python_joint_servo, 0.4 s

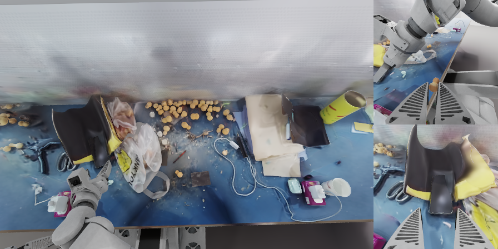R joints -54 8 -49 -84 57 -53 -56, 333 212 46, 66 27 -70, 37 -93 -1, 83. L joints 145 58 -46 -122 -38 11 -59, 78 236 121, 33 -75 -58, -92 -40 0, 21. Base. Camera 174 -167 786, 43 -2 -90, -4 -100 0
right.servo_j([-0.945, 0.148, -0.850, -1.475, 0.986, -0.931, -0.976])
right.gripper.move(0.083)
left.servo_j([2.538, 1.019, -0.802, -2.132, -0.655, 0.194, -1.038])
left.gripper.move(0.021)
base.move(0.000, 0.000, 0.000)

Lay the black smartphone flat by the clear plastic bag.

right.servo_j([-0.918, 0.183, -0.837, -1.331, 0.877, -0.878, -0.846])
left.gripper.move(0.020)
